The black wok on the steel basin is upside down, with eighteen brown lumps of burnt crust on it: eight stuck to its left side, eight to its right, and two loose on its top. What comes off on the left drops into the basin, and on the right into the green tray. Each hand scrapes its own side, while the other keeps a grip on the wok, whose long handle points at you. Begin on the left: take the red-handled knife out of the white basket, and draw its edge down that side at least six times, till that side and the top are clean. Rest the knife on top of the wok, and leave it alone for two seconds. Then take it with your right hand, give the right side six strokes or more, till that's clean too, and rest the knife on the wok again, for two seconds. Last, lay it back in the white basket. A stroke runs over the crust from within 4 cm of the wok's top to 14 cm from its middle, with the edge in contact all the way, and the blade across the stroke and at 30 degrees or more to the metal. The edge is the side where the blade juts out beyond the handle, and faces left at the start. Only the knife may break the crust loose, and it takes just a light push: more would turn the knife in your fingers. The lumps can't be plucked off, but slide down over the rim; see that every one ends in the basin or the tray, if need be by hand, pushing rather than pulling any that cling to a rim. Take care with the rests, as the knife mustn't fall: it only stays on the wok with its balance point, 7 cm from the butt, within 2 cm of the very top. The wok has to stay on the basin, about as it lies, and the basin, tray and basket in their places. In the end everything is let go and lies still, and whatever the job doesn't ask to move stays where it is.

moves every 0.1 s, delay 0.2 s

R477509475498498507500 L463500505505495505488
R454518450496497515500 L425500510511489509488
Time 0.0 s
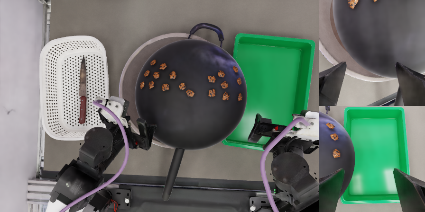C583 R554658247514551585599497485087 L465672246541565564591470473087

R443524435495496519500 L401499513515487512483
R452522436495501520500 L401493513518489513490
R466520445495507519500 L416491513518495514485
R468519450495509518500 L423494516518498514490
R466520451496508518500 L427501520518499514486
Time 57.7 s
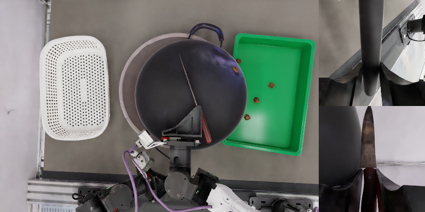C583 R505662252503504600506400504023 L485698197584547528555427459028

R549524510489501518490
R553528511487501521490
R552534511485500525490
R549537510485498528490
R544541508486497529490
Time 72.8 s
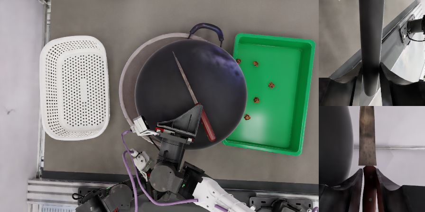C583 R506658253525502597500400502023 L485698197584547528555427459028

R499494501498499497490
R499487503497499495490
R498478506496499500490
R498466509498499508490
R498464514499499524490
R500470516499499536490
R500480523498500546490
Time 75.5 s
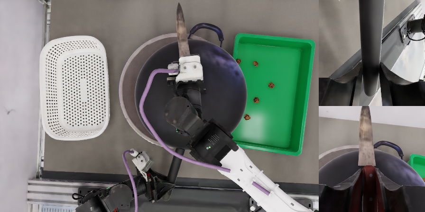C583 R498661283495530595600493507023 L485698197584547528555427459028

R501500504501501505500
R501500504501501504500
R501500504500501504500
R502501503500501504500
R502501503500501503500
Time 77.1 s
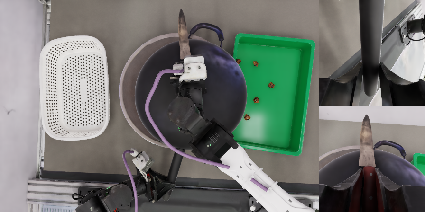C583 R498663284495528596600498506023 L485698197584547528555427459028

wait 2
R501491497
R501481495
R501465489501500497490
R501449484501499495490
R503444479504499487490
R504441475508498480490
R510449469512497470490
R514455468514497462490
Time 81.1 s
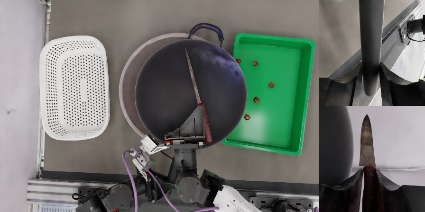C583 R506658252495499600499400499023 L485698197584547528555427459028

R499497501
R499497501
R499497501
R500497501
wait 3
R500505500500505502490
R499510500501510505490
R505518500499510505490
R511528500496508503490
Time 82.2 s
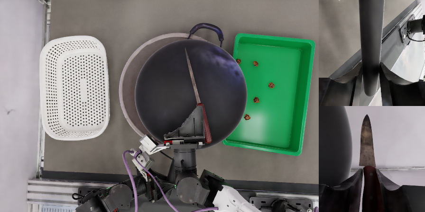C583 R506657252496498600501400498023 L485698197584547528555427459028

R525530500494505506490
R536531501493503511490
R548533502492502516490
R555529505492502522490
R554533505491500525490
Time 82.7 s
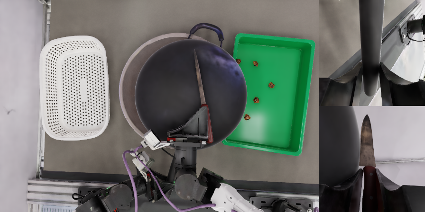C583 R511662252504501600510401500023 L485698197584547528555427459028

R550539505490498527490
R545545504491496527490
R541548504491496527490
R532550503493494525490
R524548502494493522490
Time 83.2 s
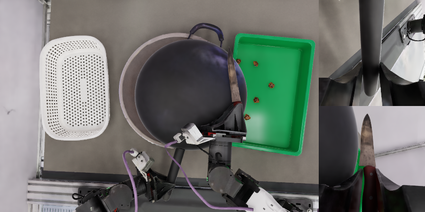C583 R533668255507508599541409504023 L485698197584547528555427459028

R524521501499497516490
R527491502503502511490
R502458500505502500490
R481439498504502489490
R445436496504500475490
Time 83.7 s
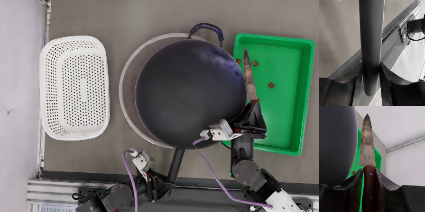C583 R545674256506510599559419505023 L485698197584547528555427459028

R422442492504499464490
R418473489502501457490
R422494488502503456490
R443511490503505462490
R458517492504505470490
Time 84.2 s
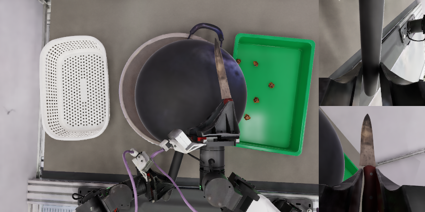C583 R518650255500499600538407499023 L485698197584547528555427459028

R481527495501505478490
R495535498498504483490
R509532500496503491490
R517531501495502497490
R529533503494501503490
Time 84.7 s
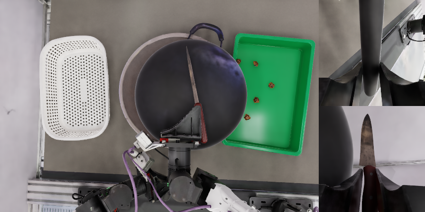C583 R504657253502498600506400498023 L485698197584547528555427459028

R538531505493500509490
R549527507492499517490
R553529508490498522490
R551535508489496525490
R548540507489495528490
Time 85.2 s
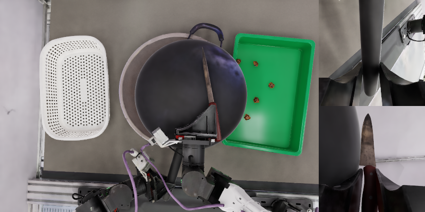C583 R516663254505503600515401502023 L485698197584547528555427459028

R544545506490494528490
R541548506491494528490
R531548504492492525490
R522546503494491523490
R519518503498495517490
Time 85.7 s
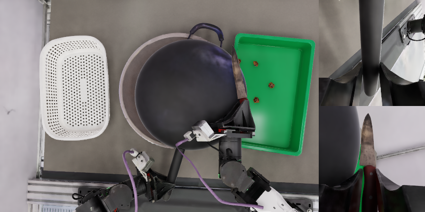C583 R537672257502511599545411509023 L485698197584547528555427459028

R520490504503500512490
R503457500504501501490
R490438497504502491490
R466432494502502481490
R452438490501502472490
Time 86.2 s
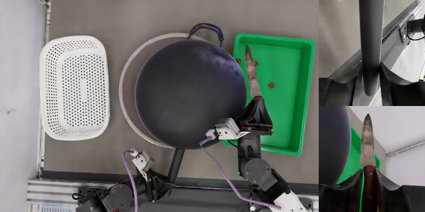C583 R545670258500509600559419508023 L485698197584547528555427459028

R454469497496506489490
R460497508492509507490
R464512518489511528490
R463514520489511542490
R459512520490511550490
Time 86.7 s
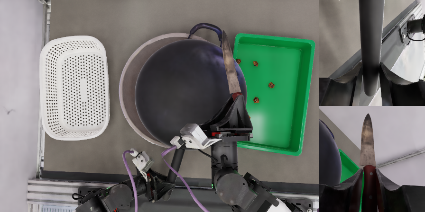C583 R525646259500504600556417503023 L485698197584547528555427459028

R457513518491510552490
R458519515491508545490
R460525512492507537490
R466530507493505523490
R471530504494504513490
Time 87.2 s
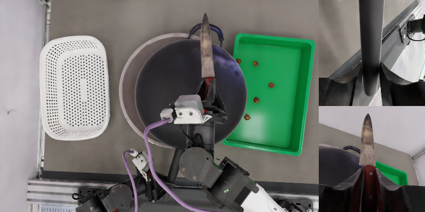C583 R509642268505512599592461500023 L485698197584547528555427459028

R482526501496503505490
R492519500497503502490
R498513500498503501490
R500510500499503500490
R501510500499503499490
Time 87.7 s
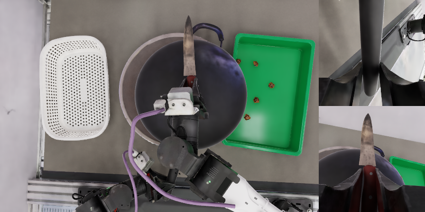C583 R500647269504517598597476500023 L485698197584547528555427459028

R500510500499503499490
R500510500
R499509500
R499506500
R500502500
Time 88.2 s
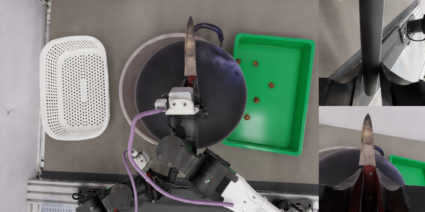C583 R500648269506517598597477498023 L485698197584547528555427459028

hold
hold
R497507503499498507490
R494514507499496514490
R496524507499497513490
R498533507499497510490
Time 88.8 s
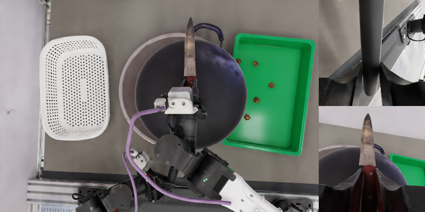C583 R500650269506518598598478498023 L485698197584547528555427459028

R502533505498498505490
R502529504498498502490
R501519504
R500513503
R500509504
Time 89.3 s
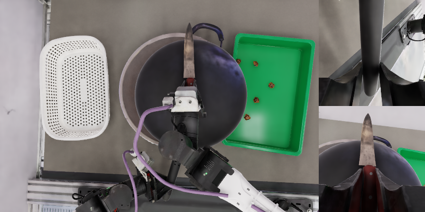C583 R500659270505521598599484499023 L485698197584547528555427459028

R500507504
R500508503
R501508503
R501507503
R500504502
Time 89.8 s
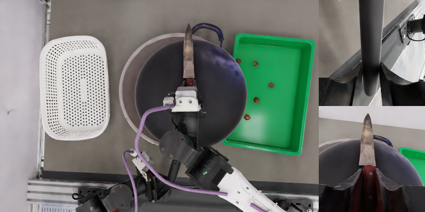C583 R500660270504521598599485499023 L485698197584547528555427459028

hold
hold
hold
hold
hold
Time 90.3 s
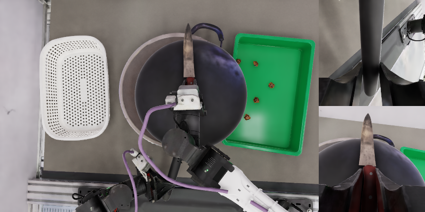C583 R500661271502521598599486501023 L485698197584547528555427459028

R500500499500500499514 L500501500500500500517
R500500499500500499508 L500500500500500500517
R500500499500500499506 L500500500500500500516
L502498501
L503496501
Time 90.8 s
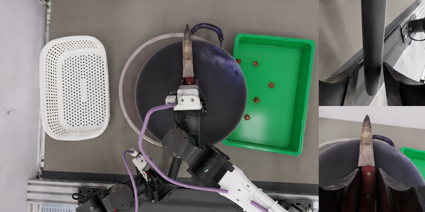C583 R500661271502521598599487501032 L485699197583548528556428459043

L503495501
L503494501
R502501500500500499514 L503494501500500498518
R502501500500500499514 L503495501500500498518
R502501500500500499510 L503495501500500498513
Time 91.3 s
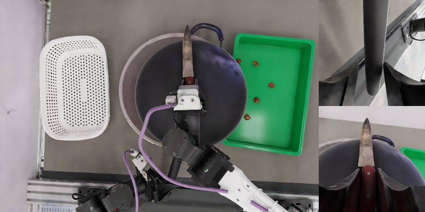C583 R500661271502521598599487501032 L484699197583549528556428459046

L503494501
L503494501
L502495501
L502496501
R500488496 L490498494498501501517
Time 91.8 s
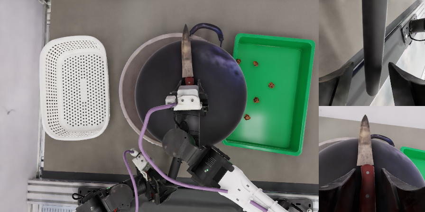C583 R500662271502521598599486501043 L485699197583548529556428459061

R500478492 L479499486496503504517
R505463485499500500500 L464498474494506507520
R510449478498500501500 L453499466492509509509
R527449467494499503509 L452489472496509509500
R544456460490498505509 L455481480500509508500
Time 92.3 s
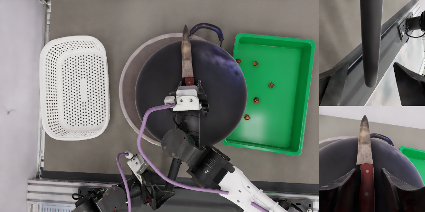C583 R500660269502523597599483502043 L480695195584546527554426459083

R560478454485497504515 L464466506505504511490
R565498452481495503509 L472453527510501513490
R568518451477494501514 L480446543511498516482
R567528452475493499509 L484446552511497518489
R564529450474492500515 L485447557511493519483
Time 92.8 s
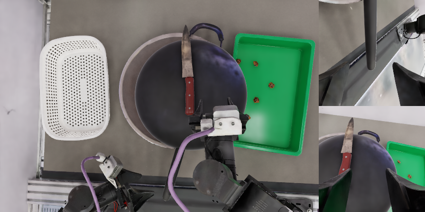C583 R517644255497530595599490506061 L467678201579548536561433457075

R562527448474491501509 L483447563512488520490
R558526448475491501513 L485448570514481522485
R554525449475490501508 L486449575516475524492
R539524457478490500508 L498455576517469525490
R526522465481490499500 L507457574519465524495
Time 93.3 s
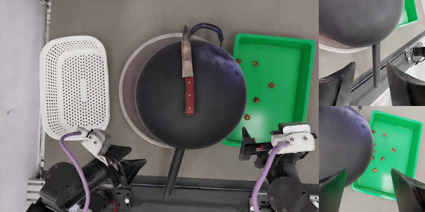C583 R544648240492551586599495512080 L466654228564555554577453457052

R508519476486490499500 L520470569519461523495
R500514484490492499500 L528476567520458522500
R497510490493494500500 L539483563520461520500
R497507493495496500500 L546484560520464517500
R498505494496498500500 L539497552516474511500
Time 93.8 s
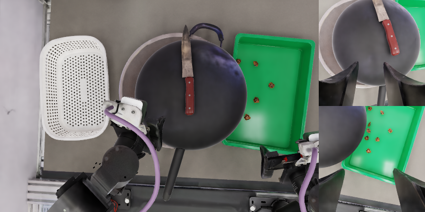C583 R554652231487563577598498519086 L482642252528555579596485476044

R499504495497499500500 L531507544512482506500
R500504496 L510515528506489504500
R499502497 L502513518503493503500
L495503510503495501500
L492498506503496501500
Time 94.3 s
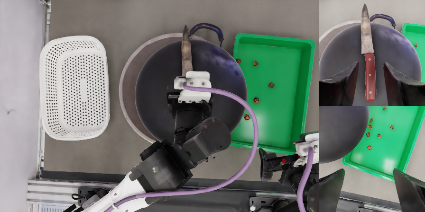C583 R553653230485565574598498521086 L501648267505546588600501494044

L491498505502496502500
L489500504501496503500
L488501503501496503500
L488501503501496503500
L489502503500496503500
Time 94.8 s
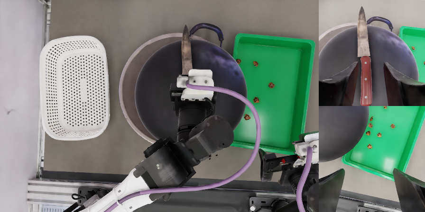C583 R554653229485566574598498521086 L503648269506545589600499494044

L491502502500497503500
L494503500499498502500
L497503498
L498504498
L498504498
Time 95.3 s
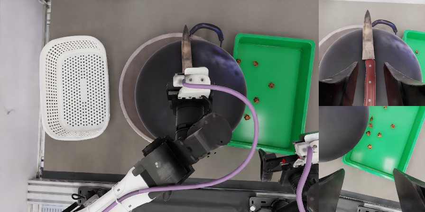C583 R554653229485566574598498521086 L501647270502543590600500498044

L499503498
L500503498
L500502499
hold
hold
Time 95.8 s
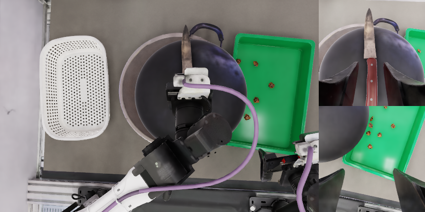C583 R553653229485566574598499521086 L500648269501544590600502498044

hold
L503507502
L504513505499500498500
L504521508497500497500
L505524512497499496500
L507526514497499496500
L508528513497500496500
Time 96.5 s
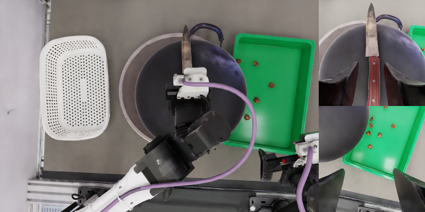C583 R553653229485566574598499521086 L499652270499546589600503500044

L508523510498500497500
L507516508498501497500
L508507506500501497500
L508502505501501496500
L508500504501501497500
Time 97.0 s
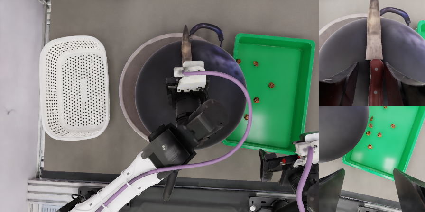C583 R554653229485566574598498521086 L498661273497551586600504502044

L508501504501501497500
L508501504501501497500
L508501504501501497500
L507500503501501497500
L505500502
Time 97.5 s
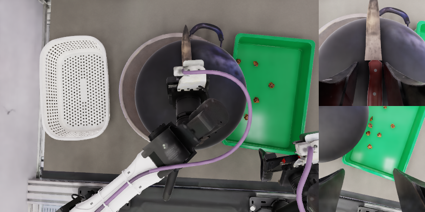C583 R554653229485566574598498521086 L499661273497551586600503502044

L503500501
hold
hold
hold
hold
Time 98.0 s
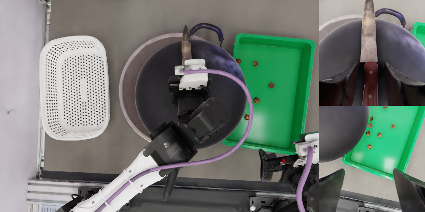C583 R554653229485566574598498521086 L500661274499550587600500501044

hold
L499500500500500501460
L499500500500500501460
L499500500500500501469
L499500499500500501478
L499500499500500501478
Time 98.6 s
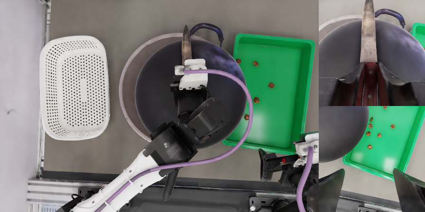C583 R554653229485566574598498521086 L500661274499550587600500501023

L499500499500500501478
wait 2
L496491498
L494482497
L489468495
L483454493
L468451492
L453455490
L430469486503502499490
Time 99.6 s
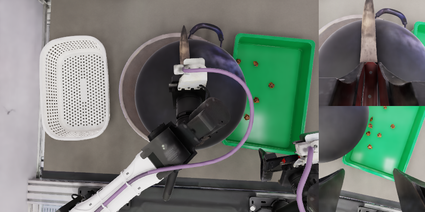C583 R554653229485566574598498521086 L499658273498551586600502501023

L415479484504503499490
L415486485506507498490
L424484492509510496490
L435484495510515496490
L440485496511519496490
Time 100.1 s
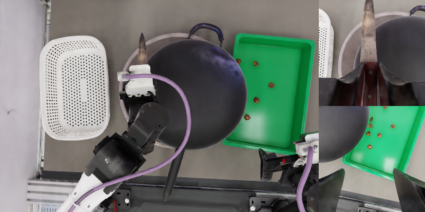C583 R554653229485566574598498521086 L468655268494554584600505504023

L440487497512519497490
L438488497513518498490
L438491499515516499490
L439495502516515500490
L443504505517512502490
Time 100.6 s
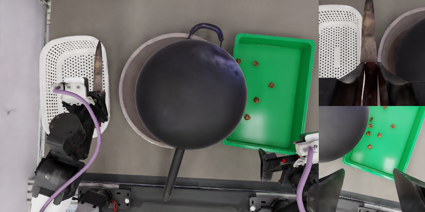C583 R554653229485566574598498521086 L434659265500552586600501499023

L447511509518510504490
L460520512518509505490
L468525516518507506490
L481533521517507506490
L487538522516507506490
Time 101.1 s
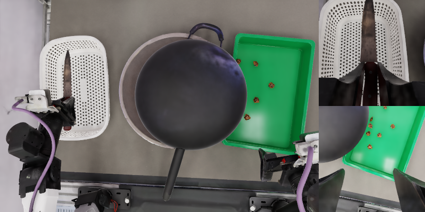C583 R554653229485566574598498521086 L406675262499547588600500501023

L491539521515506505490
L492536519514505505490
L494526517512505505490
L497518514511505504490
L499507512509505503490
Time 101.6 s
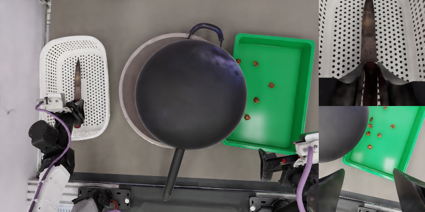C583 R554653229485566574598498521086 L401704262500549587600498500023

L501504509507504502490
L502500506505504501490
L504500503504504501490
L504500501502504500490
L505500500501503500490
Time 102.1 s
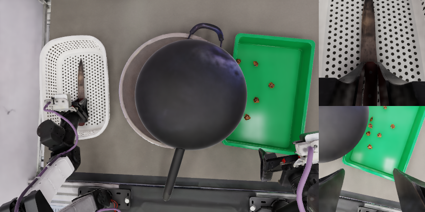C583 R554653229485566574598498521086 L400711264500546589600500499023

L505500500501503500490
L504500500501503500490
L504500500501503500490
L504500501500503499490
L503500500
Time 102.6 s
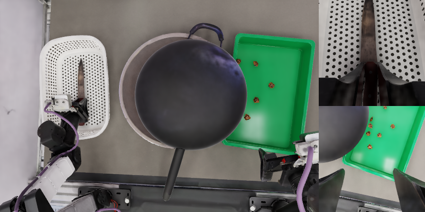C583 R554653229485566574598498521086 L400711264501544590600501499023

L502500500
hold
hold
hold
hold
